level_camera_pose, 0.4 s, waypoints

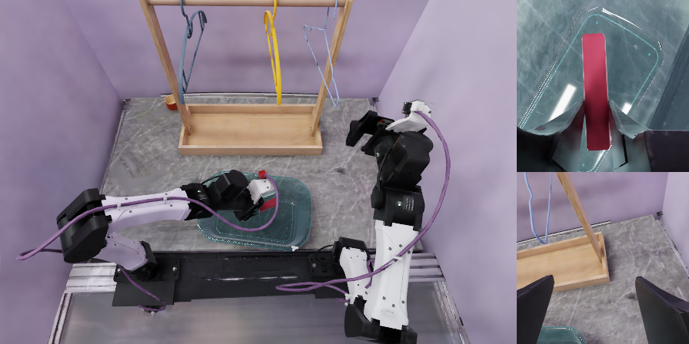R 286 547 456, 8 11 99, 97 22 -10, 87. L -5 826 357, 70 66 28, 38 -2 -92, 26. Camera 940, 0 86 51, 100 -1 0
R572637364508511599597522490087 L499706339570566528538498408026

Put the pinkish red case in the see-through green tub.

L506714341574558534542500409000
